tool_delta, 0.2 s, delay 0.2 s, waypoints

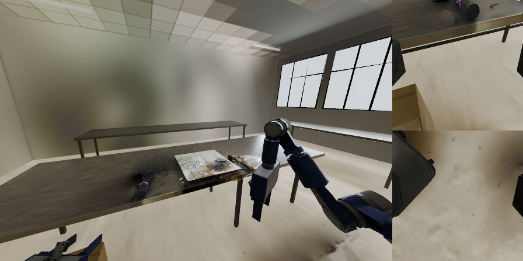R 245 391 389, 0 100 0, 71 0 70, 86. L -401 493 350, 0 35 93, 100 1 0, 86. Base. Head 0 13. Camera 628, 0 23 97, 100 0 0

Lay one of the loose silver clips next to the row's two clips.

R500500500500500500500 L500500500500499500500 B511500503
